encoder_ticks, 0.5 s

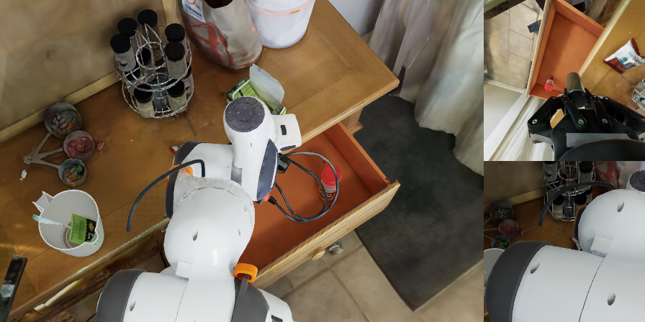R joints -3 -29 7 -169 -4 152 27, 372 7 106, 22 -7 -97, 34 94 1, 44. Camera -206 -91 1384, 40 10 -91, 25 -97 0
2011,1713,2128,128,1999,3773,2355,44

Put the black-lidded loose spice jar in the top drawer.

1918,2098,1998,232,1922,4030,2180,23
